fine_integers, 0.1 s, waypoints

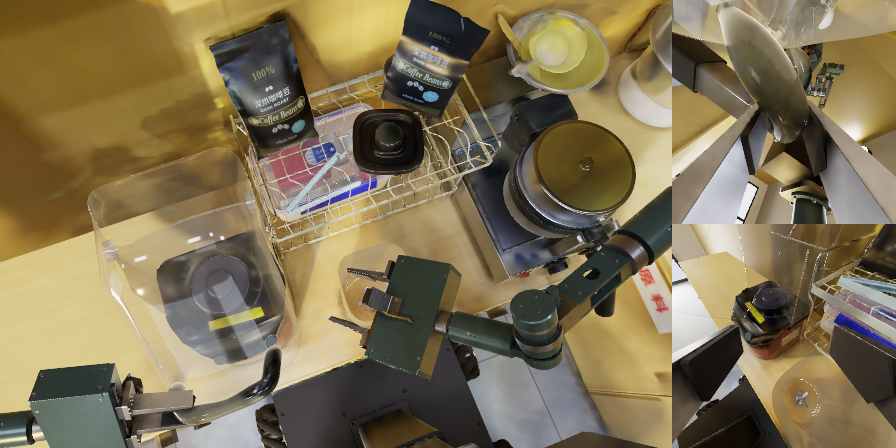R 326 22 320, 54 63 -56, 76 -65 0, 70. L 255 275 404, -24 -96 -15, 57 -27 78, 27. Camera 232 78 1070, 27 -10 -96, -34 -94 0
32570,2216,32028,-22447,-10386,-11989,7029,25507,27460,40359,17327,3671,-6635,2667

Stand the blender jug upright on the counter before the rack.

32262,2099,31455,-22465,-10422,-11957,7040,25643,27471,38063,17546,3056,-5830,2328
